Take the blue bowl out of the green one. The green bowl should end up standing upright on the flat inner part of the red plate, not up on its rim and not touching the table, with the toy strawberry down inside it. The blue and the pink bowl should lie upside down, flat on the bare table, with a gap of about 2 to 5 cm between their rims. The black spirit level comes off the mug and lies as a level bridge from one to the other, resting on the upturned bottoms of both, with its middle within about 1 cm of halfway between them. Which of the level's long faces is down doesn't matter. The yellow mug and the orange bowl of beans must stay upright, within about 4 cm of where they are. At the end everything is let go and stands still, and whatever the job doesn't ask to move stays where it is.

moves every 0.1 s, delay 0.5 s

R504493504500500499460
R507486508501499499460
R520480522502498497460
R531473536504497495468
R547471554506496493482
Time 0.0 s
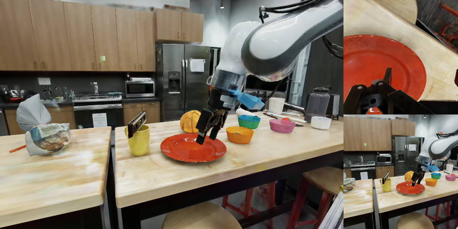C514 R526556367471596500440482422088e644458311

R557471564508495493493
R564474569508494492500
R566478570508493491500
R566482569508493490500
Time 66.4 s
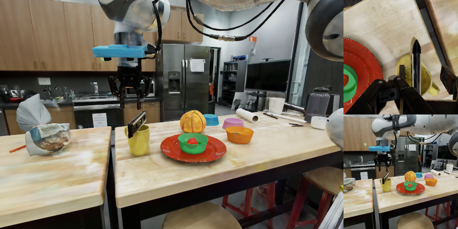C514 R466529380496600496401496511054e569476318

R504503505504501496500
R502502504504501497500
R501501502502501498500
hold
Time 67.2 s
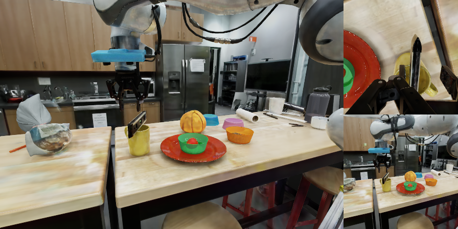C514 R466531381499600499400499507054e568477320

hold
R501504508
R502507517
R503514529500499500500
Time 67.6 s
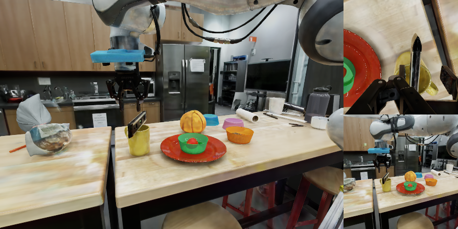C514 R466531381500600500400500508054e568477320

R503520539
R502529538500496500500
R500537534500495501500
R497537520500495502500
R495534508500496502500
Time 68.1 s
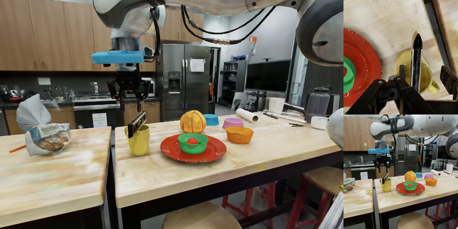C514 R467533384500600500401500510054e567478321

R495524499499496503500
R495513495498497504500
R496505494497497504500
R497502494496497505500
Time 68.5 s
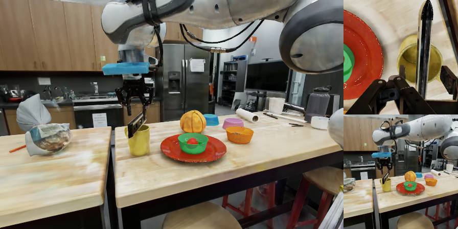C514 R469540395502600501401502510054e564480325

R497501494496497505500
R497501494496497505500
R499501495497498504500
R501500496498498502500
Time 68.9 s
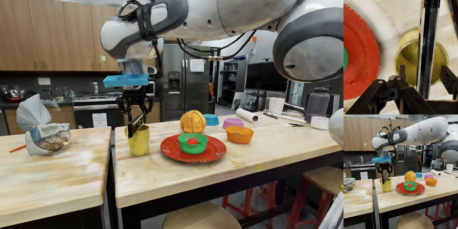C514 R468547397504600503401504509054e562482325

R502499496
R502499496
R501498497
R501498498
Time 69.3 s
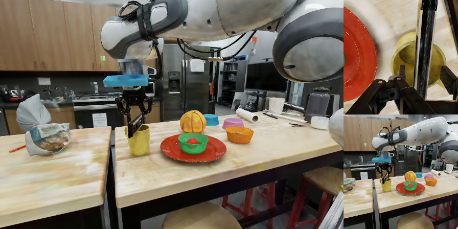C514 R467547397501600501400501507054e562482324

R501498499
hold
hold
hold
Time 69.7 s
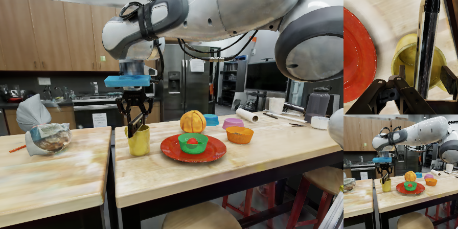C514 R467548396501600501400501506054e563482324

hold
hold
hold
R499501500500500500460
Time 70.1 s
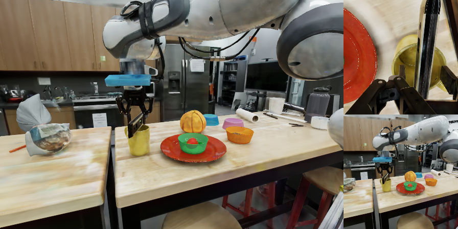C514 R467547396500600500400500506054e563482323

R499501500500500500460
R500501500500500500460
R500500501500500500461
R500500501500500500476
R500500501500500500484
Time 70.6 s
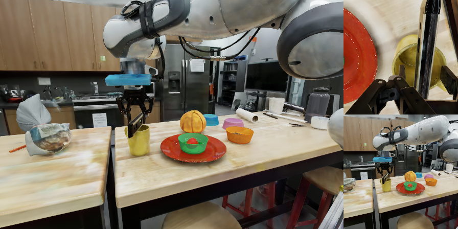C514 R467547396500600500400500506054e563481324

R500500501500500500484
R500500501500500500484
hold
hold
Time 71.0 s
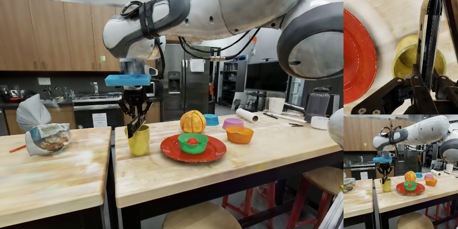C514 R467547396500600500400500506017e563481324

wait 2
R500490501
R500480501
R509463508500498500490
R517448513500496500490
R538443527501492499490
R555444539501488498490
R568455547501485498490
R575467549500484498490e542466518
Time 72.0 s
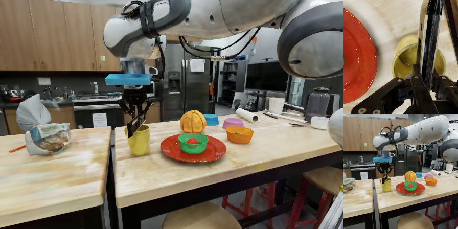C514 R467545396499600500400499506017e564480324

R578480549500484498490e545467518
R577488547499483498490
R575493547499482499490
R575496548500482500490
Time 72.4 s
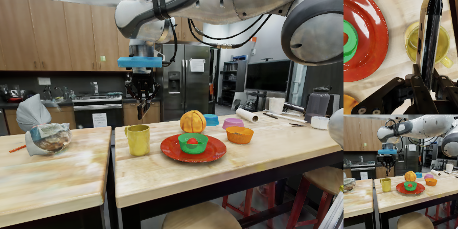C514 R478530407498600501400498495017e570474328

R574499550501483500490e542480520
R574501551501483500490
R573504550501483500490
R573505551501483500490
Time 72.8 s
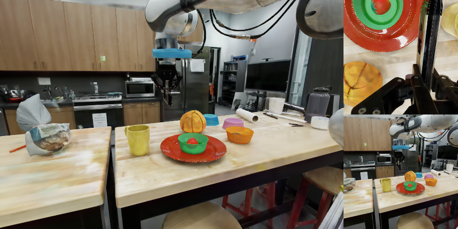C514 R498525421500600500402500480017e580467333

R572508552501483500490
R572511552501483499490
R571515553502483499490e510501522
R569519553502483499490e505504523
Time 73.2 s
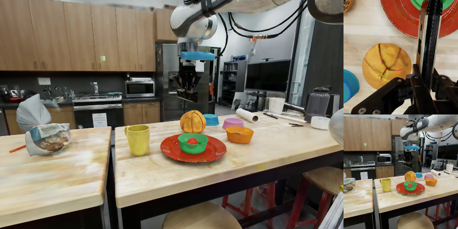C514 R524527439500600499408500461017e591462340

R566526552502484499490
R565531551502485498490
R556539546501487498490
R547547543501489498490
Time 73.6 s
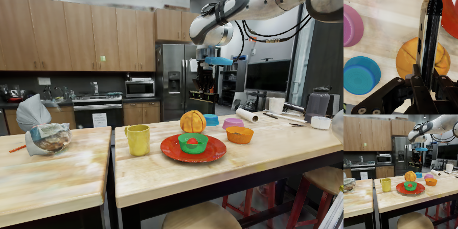C514 R546532455499600499417498445017e596461346

R531550534501493497490
R519550526501496496490
R508541518501499496490
R502533513501500497490e483513512
